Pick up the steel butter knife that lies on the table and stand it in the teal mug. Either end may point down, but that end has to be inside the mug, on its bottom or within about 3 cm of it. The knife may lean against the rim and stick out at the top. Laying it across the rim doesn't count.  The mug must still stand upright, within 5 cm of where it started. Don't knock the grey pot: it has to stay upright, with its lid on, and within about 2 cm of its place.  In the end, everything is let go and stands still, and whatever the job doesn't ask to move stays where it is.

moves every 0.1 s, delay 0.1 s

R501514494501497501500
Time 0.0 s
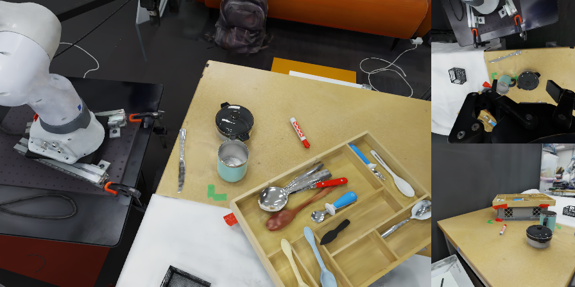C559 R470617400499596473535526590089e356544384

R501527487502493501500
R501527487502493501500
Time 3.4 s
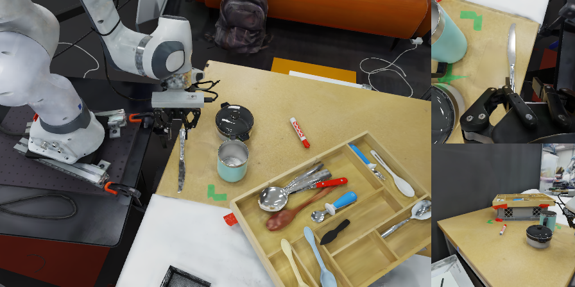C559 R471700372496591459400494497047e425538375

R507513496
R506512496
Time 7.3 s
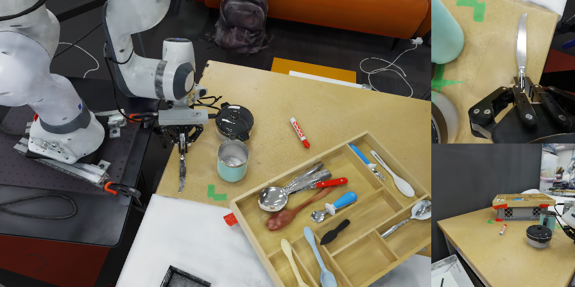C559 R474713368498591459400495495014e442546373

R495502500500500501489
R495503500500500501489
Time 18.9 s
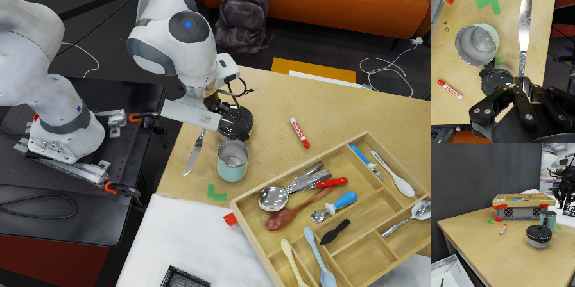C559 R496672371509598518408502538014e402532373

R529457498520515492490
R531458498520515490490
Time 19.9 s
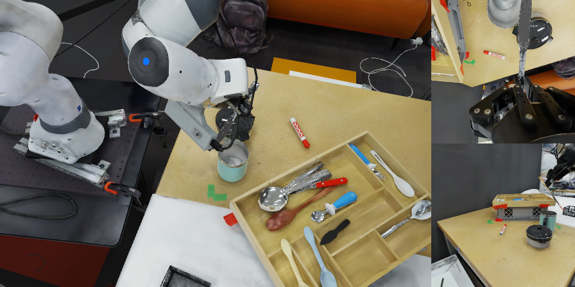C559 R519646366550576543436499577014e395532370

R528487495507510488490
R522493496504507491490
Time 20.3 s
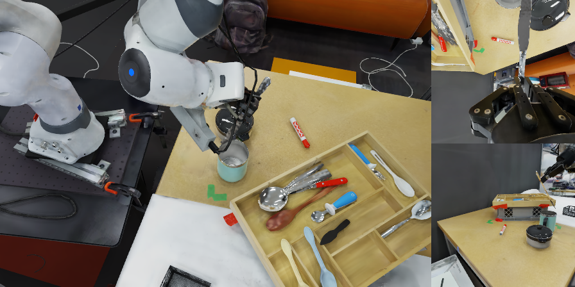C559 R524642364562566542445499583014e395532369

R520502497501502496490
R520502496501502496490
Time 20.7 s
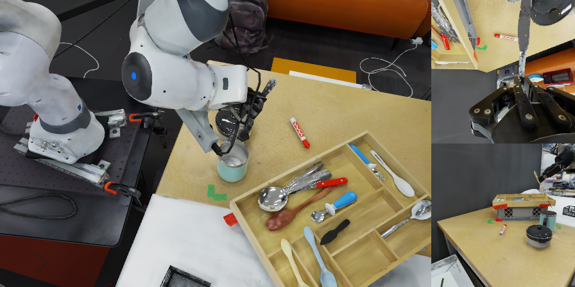C559 R528642363565564541447498585014e398532369

R518502497500501496490
R515502498500501497490
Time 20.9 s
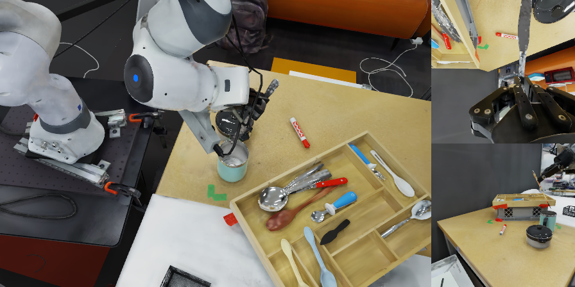C559 R529642363566563541448498585014e399532369

R512502499500501497490
R510502500
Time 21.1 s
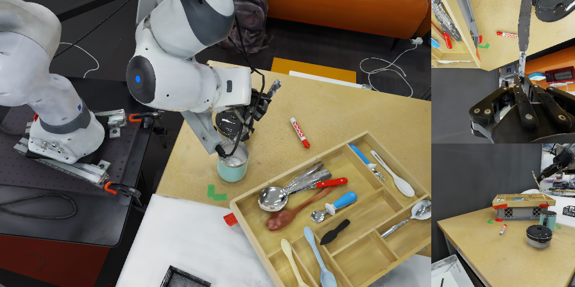C559 R530642363566563541448498586014e400532368

R509502500
R508501500
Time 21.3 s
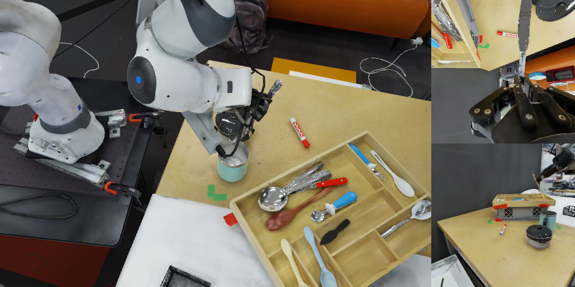C559 R530642363566563541449498586014e401532368

R508501500
R507502500
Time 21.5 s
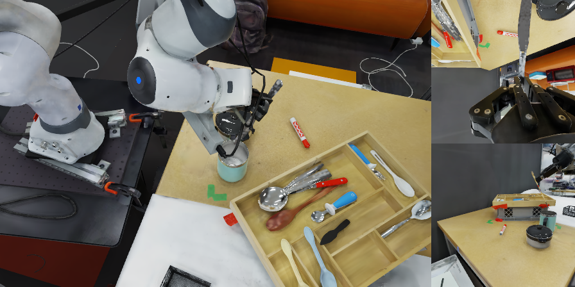C559 R531642363567562541449499586014e401532368

R505502500
R503502500
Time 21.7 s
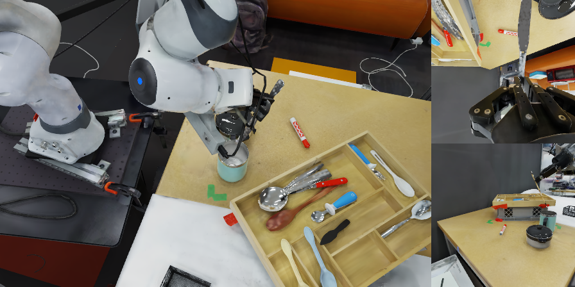C559 R532642363568562541449499586014e402533368

hold
hold
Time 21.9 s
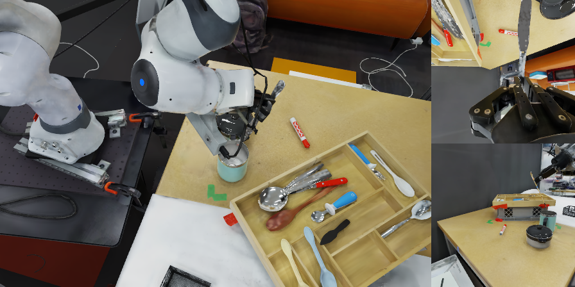C559 R533642363568562540449500586014e403533368

hold
R499498500
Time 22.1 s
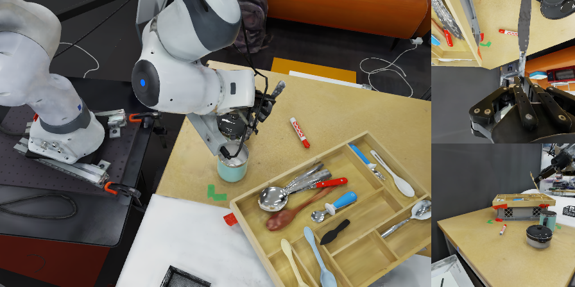C559 R533643362568562540449500586014e403533368

R498498500
R498499500
R498499500
R498499500
R498499500
R495513498
R491527496
R491529496
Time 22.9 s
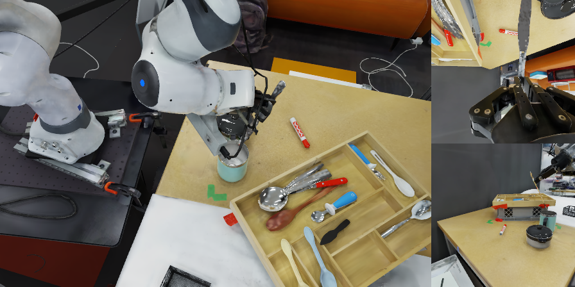C559 R533643362568561540449500586014e404533368

R489539495
R489543495
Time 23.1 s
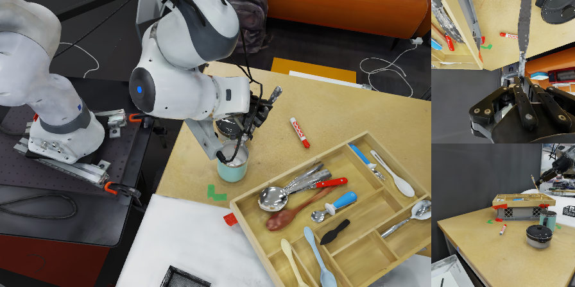C559 R531647361568562539450501586014e406533368

R489546495
R489544495
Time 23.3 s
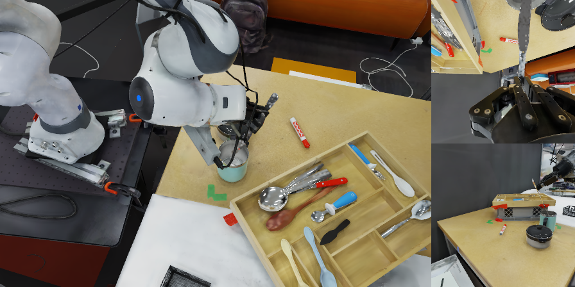C559 R530653361568562539450501586014e409533368

R491539495
R493533496
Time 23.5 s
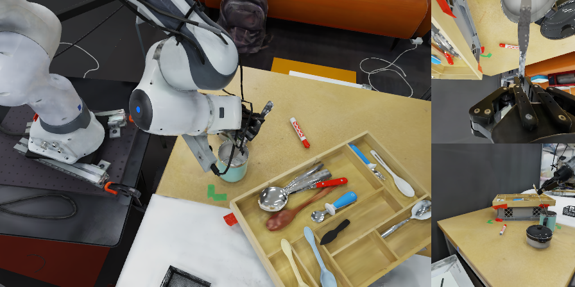C559 R528659360568562539450501586014e413534367

R494526496
R496519497
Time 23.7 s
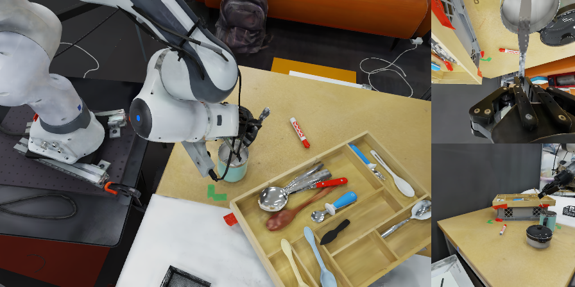C559 R527664359567563539449500586014e417535366

R497515498
R498512498
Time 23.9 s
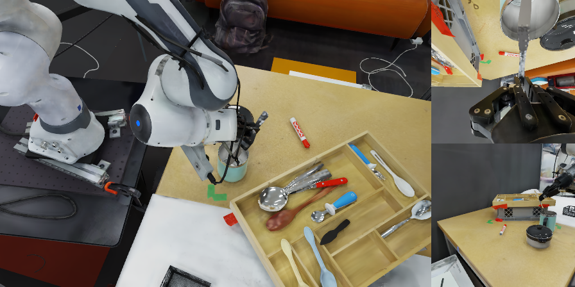C559 R526667359567563539449500586014e419536366

R498512499
R498512498
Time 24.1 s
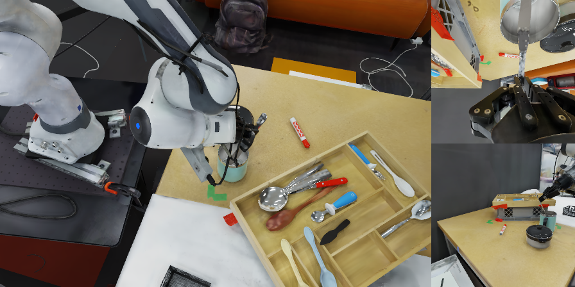C559 R526668359567563539449500586014e420536366

R498512498
R498512498
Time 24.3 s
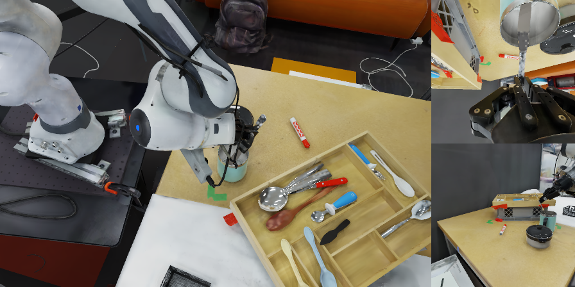C559 R525670359567563539449500586014e421536366

R499510498
R500507499
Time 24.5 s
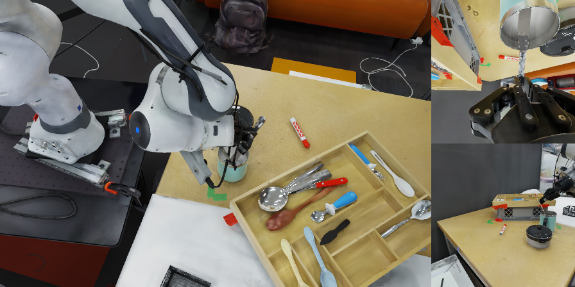C559 R525671358567563539449500586014e422537366

R501504499
R501502499
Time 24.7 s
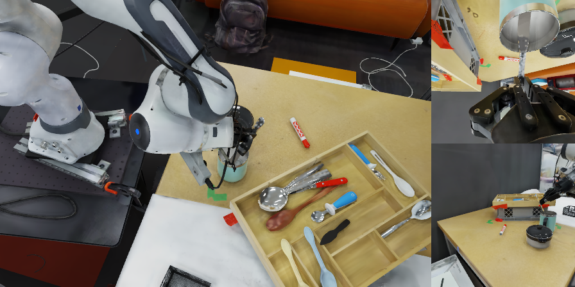C559 R525672358567563539449500586014e423537365

R501502499
R501502499
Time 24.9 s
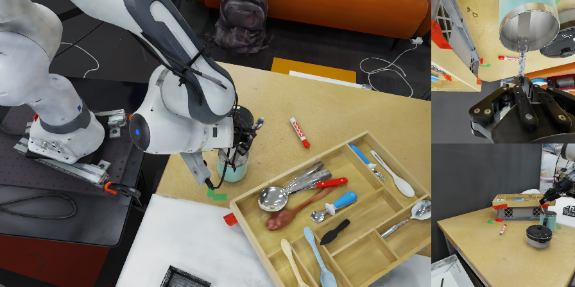C559 R525672358567562540449500586014e423537365

R501502499
hold
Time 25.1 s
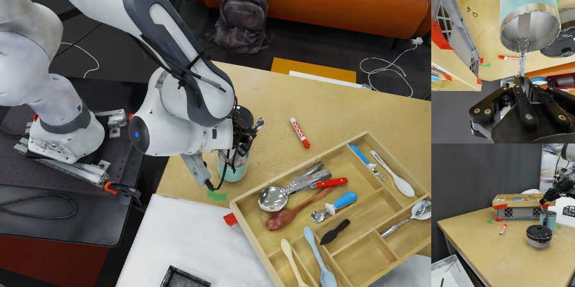C559 R525672358568562540449500586014e423537365

hold
hold
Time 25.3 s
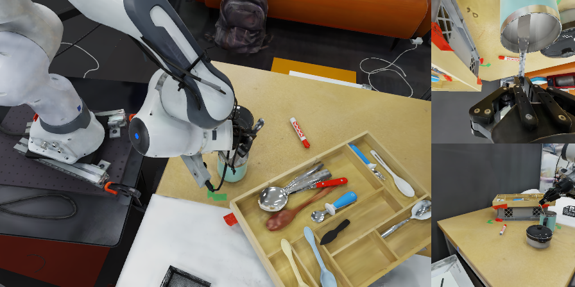C559 R525673358568561540449500586014e424537365

hold
hold
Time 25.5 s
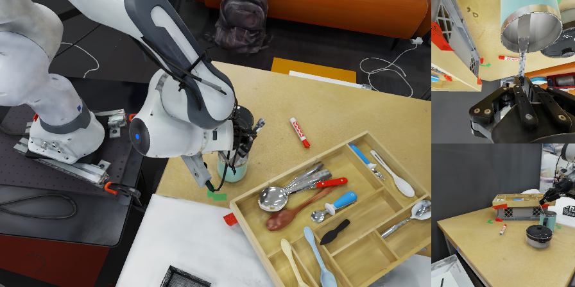C559 R525673358568561541449500586014e424537365

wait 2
R499500501500499500531
R499500501500499500531
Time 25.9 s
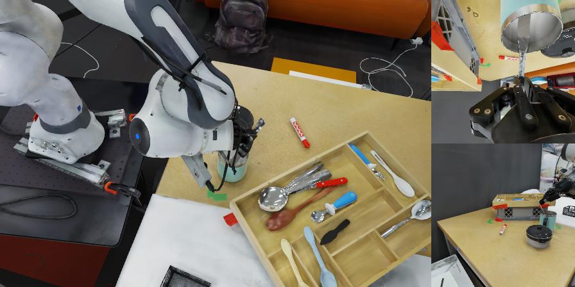C559 R525672358568561541449500586015e424537365

R499499501500499500531
R498500500500500500522
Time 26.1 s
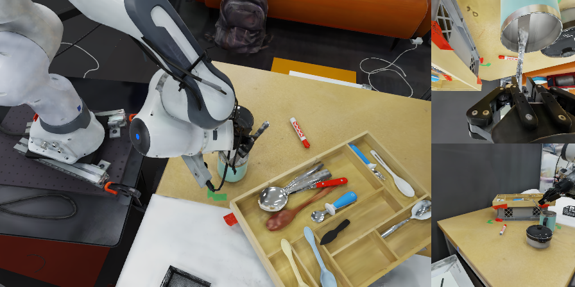C559 R525672358568561541449500586028e424537365

R492493497500500501522
R486487493500500501513
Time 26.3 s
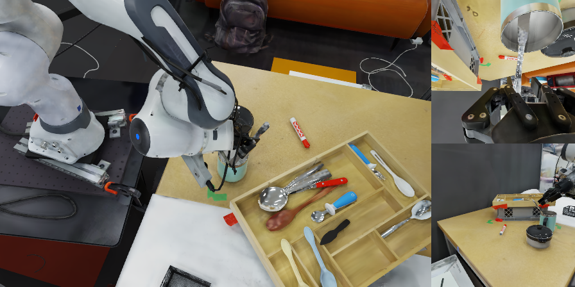C559 R525672358568561541449500586044e424537365

R477470488500500501536
R468454484500500501530
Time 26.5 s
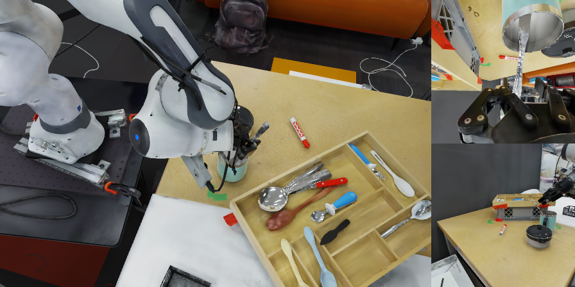C559 R525672357568561541448500586056e422537365

R465437485500501500532
R465427487500501500523
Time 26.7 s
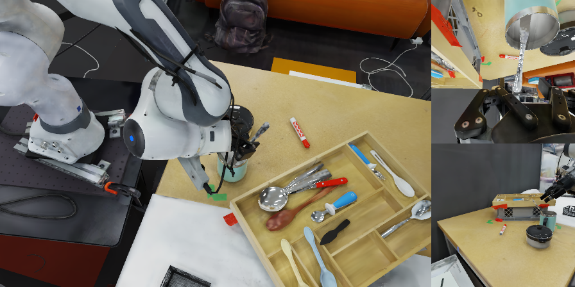C559 R522667354567562541447500585070e417535365

R470431494500502500515
R474440498501502500506
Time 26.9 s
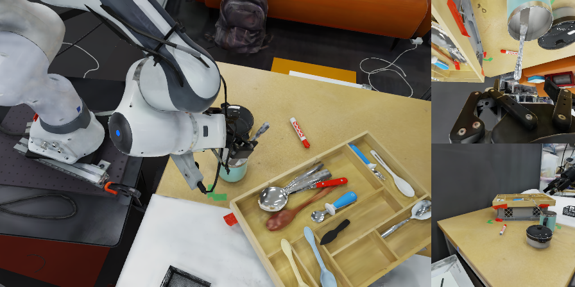C559 R519657351567562541447501585086e406533366

R479462502
R483482502
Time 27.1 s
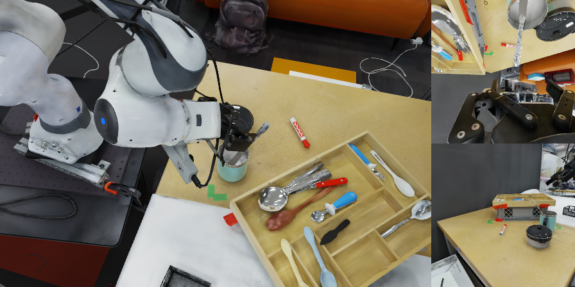C559 R518647351568560541447501585089e397532367

R486496502
R488503501500501503500
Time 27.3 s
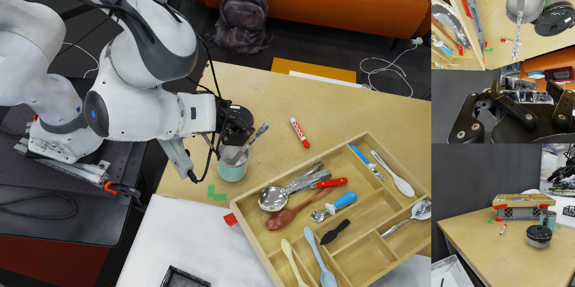C559 R516644351569559542448501585089e392532368

R490503500499501503500
R491502499499501503500
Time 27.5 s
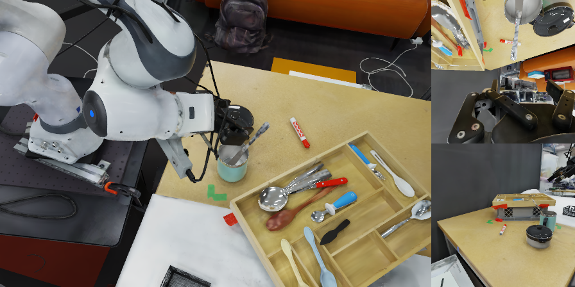C559 R516644351569560542448501585089e391533368

R493500499
R496498500
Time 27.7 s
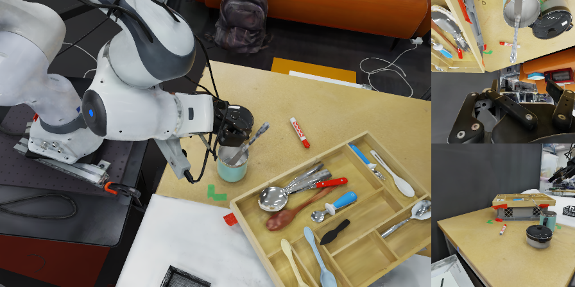C559 R515645351568561541448500585089e391533368

R498497501
R499498501
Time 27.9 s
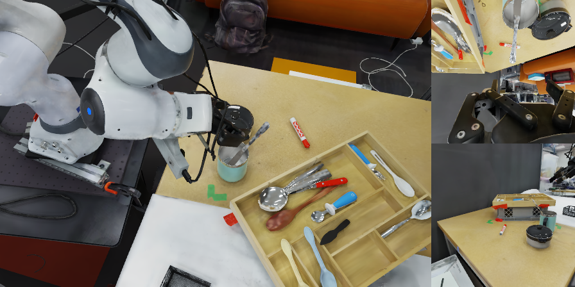C559 R514645351568562541448500586089e390533368

hold
hold
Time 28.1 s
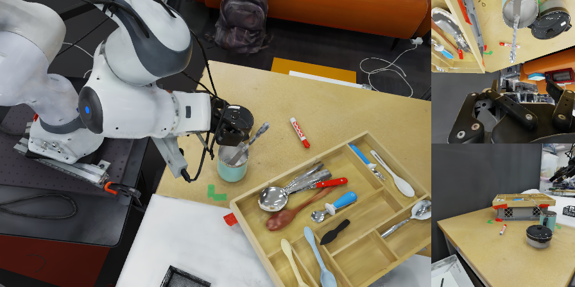C559 R514644351568561541449500586089e389533368

hold
hold
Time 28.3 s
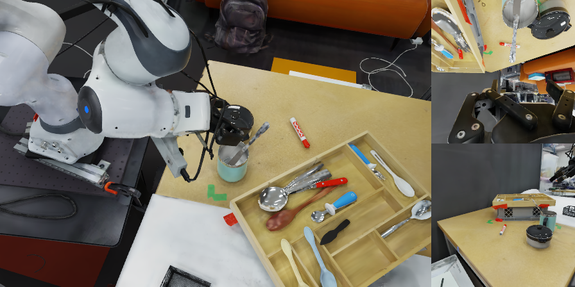C559 R513644351568561541449500586089e389533368

hold
hold
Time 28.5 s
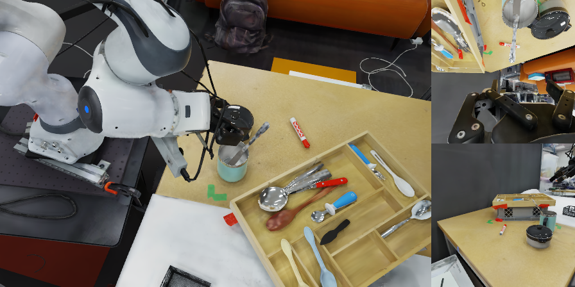C559 R513644351568561541448500586089e389533368

hold
hold
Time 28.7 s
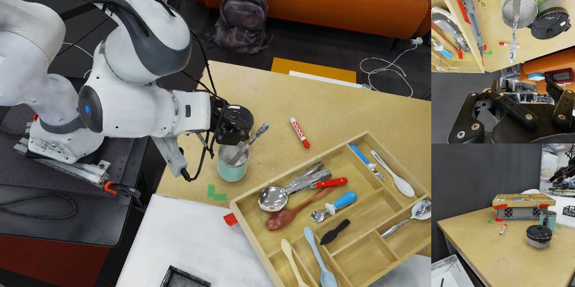C559 R513644351568561541448500586089e389533368

hold
hold
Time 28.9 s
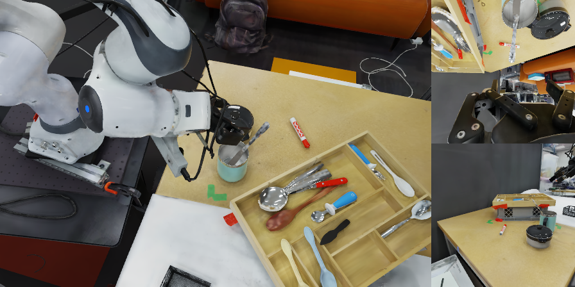C559 R513644351568561541448500586089e389533368

hold
hold
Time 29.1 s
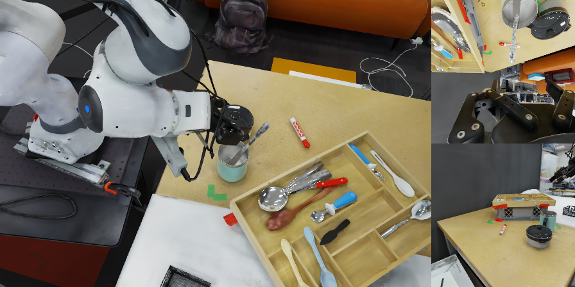C559 R513644351568561541448500586089e389533368

hold
hold
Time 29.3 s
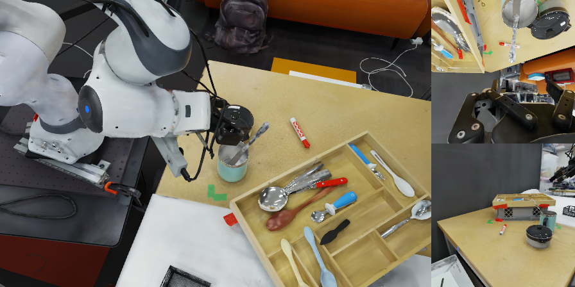C559 R513644351568561541448500586089e389533368

done
